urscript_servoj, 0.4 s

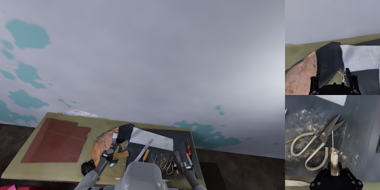R joints -12 47 -22 -93 52 49 -15, 303 -344 64, 25 2 -97, 14 -99 2, 18. L joints -6 37 32 -89 -41 15 12, 532 240 205, 84 -19 -50, -23 -97 0, 68. Camera -61 2 1454, 70 1 -71, 3 -100 1
servoj([-0.2071, 0.8138, -0.3799, -1.6237, 0.9150, 0.8553, -0.2590]) # right
rq_move(188) # right
servoj([-0.0977, 0.6527, 0.5630, -1.5515, -0.7083, 0.2655, 0.2099]) # left
rq_move(9) # left

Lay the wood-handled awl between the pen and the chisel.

servoj([-0.1275, 0.4037, -0.3651, -1.6317, 0.9638, 0.9662, -0.6953]) # right
rq_move(241) # right
rq_move(6) # left
